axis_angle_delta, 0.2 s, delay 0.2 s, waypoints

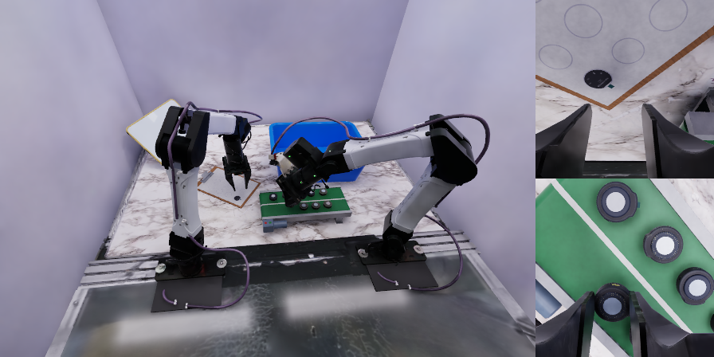R 173 -9 88, 36 46 -81, 77 -63 -1, 28. L 287 158 55, 4 -4 -100, 16 -99 5, 40. Camera -386 112 710, 73 -6 -68, -8 -100 0

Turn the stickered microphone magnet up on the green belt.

right position: -0.1 -0.4 -1.5; rotation: -0.89 0.36 -0.26 1.8; gripper: 1.5
left position: -1.0 1.4 -1.5; rotation: 0.69 0.68 0.26 4.1; gripper: 4.0
